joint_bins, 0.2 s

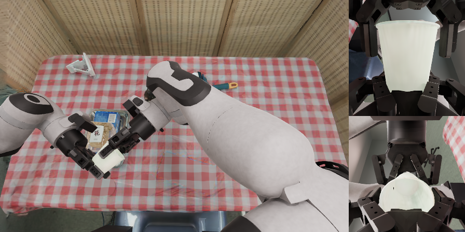R joints 12 24 13 -116 67 84 -98, 330 171 258, -71 70 -8, 8 -3 -100, 85. L joints 20 14 -1 -132 -36 64 31, 281 183 253, -63 -77 -4, -9 2 100, 50. Camera 235 -27 863, 36 2 -93, 5 -100 0

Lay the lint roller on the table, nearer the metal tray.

122 132 125 136 121 120 130 255 128 128 128 128 128 128 128 149
